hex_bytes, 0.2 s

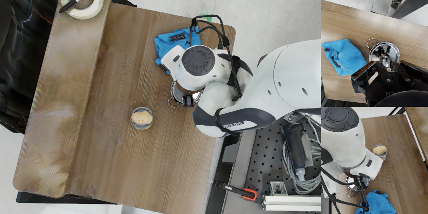R 79 1124 200, 0 100 0, 1 0 -100, 17. Camera 1175, 0 99 13, 100 0 0

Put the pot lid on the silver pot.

800800800800800800F13
